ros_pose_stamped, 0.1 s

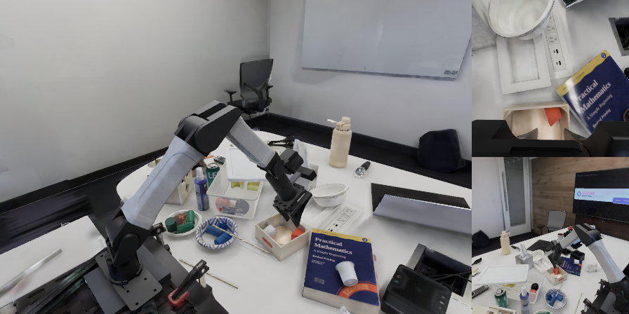R 487 -125 91, 42 -28 -86, -27 -95 18, 45. Camera -105 -469 663, 63 63 -44, 69 -72 -4
pose: {position: {x: 0.4872, y: -0.1246, z: 0.0914}, orientation: {x: 0.959, y: -0.109, z: 0.233, w: 0.121}}
gripper: {position: 0.0450}

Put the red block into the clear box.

pose: {position: {x: 0.4849, y: -0.1263, z: 0.0670}, orientation: {x: 0.957, y: -0.120, z: 0.229, w: 0.130}}
gripper: {position: 0.0453}
